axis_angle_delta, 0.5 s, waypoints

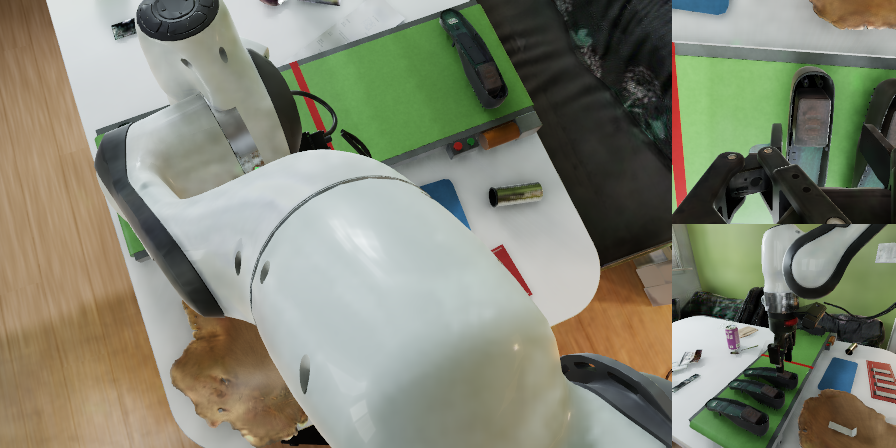R 556 319 145, -2 1 -100, -46 89 2, 61. Camera 298 178 854, 24 0 -97, 5 -100 1

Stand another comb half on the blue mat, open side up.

position: 0.6 -0.1 -5.5; rotation: -0.34 -0.72 -0.60 1.7; gripper: 6.2
